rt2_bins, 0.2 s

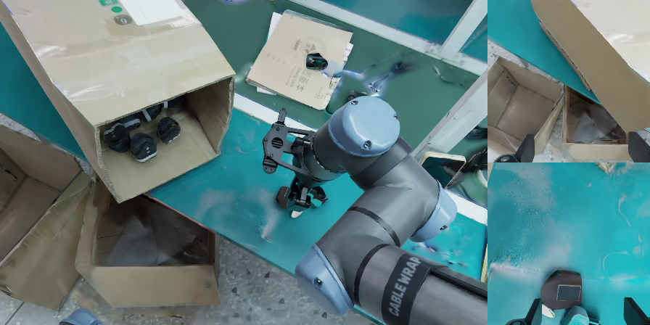R 406 -153 91, 23 12 -97, 94 -30 18, 77. L 368 361 419, 48 2 -88, 0 -100 -2, 88. Camera 97 -16 756, 47 -5 -88, -6 -100 3

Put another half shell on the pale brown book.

0 125 127 127 129 128 128 31 128 128 128 128 128 128 0
